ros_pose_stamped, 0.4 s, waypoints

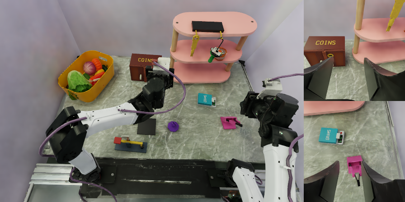R 255 -352 239, 90 -6 -42, -7 -100 1, 40. L 376 9 295, 99 -13 4, -14 -99 4, 55. Camera -144 44 846, 55 1 -83, 2 -100 1
right_pose: {position: {x: 0.2547, y: -0.3518, z: 0.2389}, orientation: {x: 0.843, y: -0.024, z: 0.538, w: 0.022}}
right_gripper: {position: 0.0397}
left_pose: {position: {x: 0.3759, y: 0.0087, z: 0.2947}, orientation: {x: 0.691, y: -0.033, z: 0.719, w: 0.062}}
left_gripper: {position: 0.0549}

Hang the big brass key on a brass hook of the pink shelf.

right_pose: {position: {x: 0.2549, y: -0.3519, z: 0.2390}, orientation: {x: 0.842, y: -0.024, z: 0.538, w: 0.022}}
right_gripper: {position: 0.0395}
left_pose: {position: {x: 0.3282, y: 0.1437, z: 0.2638}, orientation: {x: 0.770, y: -0.055, z: 0.634, w: 0.047}}
